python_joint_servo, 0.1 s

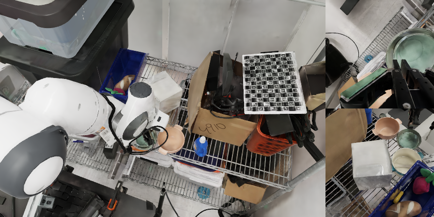R joints -14 32 0 -120 0 152 31, 565 -138 92, 0 0 -100, 70 72 0, 10. Camera 158 -366 1038, 51 20 -84, 37 -93 1
arm.servo_j([-0.244, 0.564, 0.000, -2.089, -0.007, 2.659, 0.538])
arm.gripper.move(0.010)

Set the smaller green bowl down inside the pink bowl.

arm.servo_j([-0.244, 0.618, 0.002, -2.081, -0.004, 2.705, 0.541])
